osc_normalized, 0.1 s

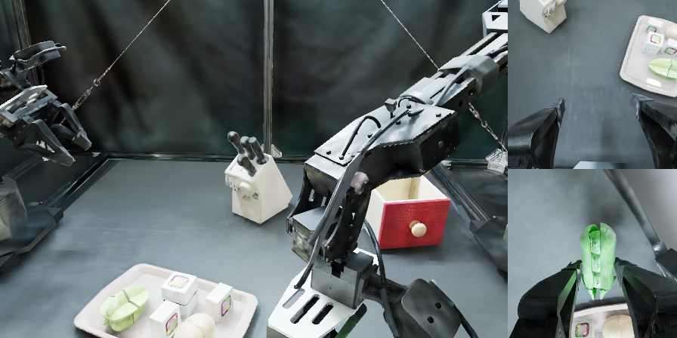R -256 -83 52, 0 -2 -100, -82 58 -1, 30. L 16 291 182, 6 -76 -65, -100 -9 1, 69. Camera -583 -35 416, 92 6 -40, 7 -100 0

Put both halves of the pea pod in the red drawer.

[0.088, -0.045, 0.039, -0.010, 0.013, -0.039, 0.45, 0.000, 0.000, 0.000, 0.000, 0.000, 0.000, -1.00]
